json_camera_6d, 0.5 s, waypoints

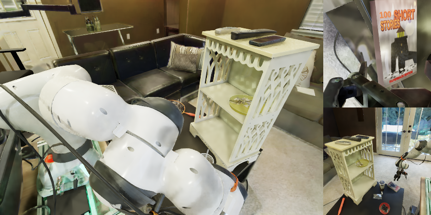R 213 495 737, -14 37 92, -12 -93 35, 83. Camera 912, -2 -81 -59
{"arm": {"position": [0.213, 0.495, 0.737], "rotation": [-0.984, 0.061, -0.170, -0.119, -0.927, 0.355], "gripper": 0.083}}

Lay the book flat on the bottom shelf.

{"arm": {"position": [0.201, 0.522, 0.775], "rotation": [-0.991, 0.135, 0.001, -0.133, -0.975, 0.180], "gripper": 0.083}}
